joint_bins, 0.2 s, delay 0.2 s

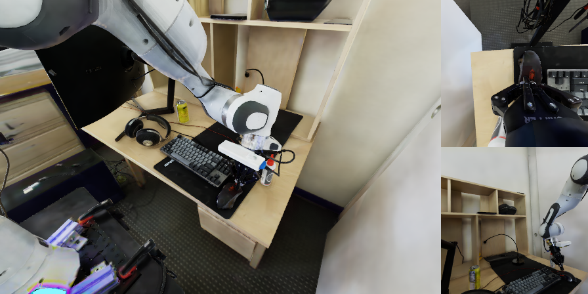R joints -20 37 -4 -103 -5 122 -18, 506 -246 44, -34 2 -94, 6 100 0, 0. Camera 161 -418 555, 62 45 -65, 58 -81 -1

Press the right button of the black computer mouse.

128 128 128 128 128 128 128 1
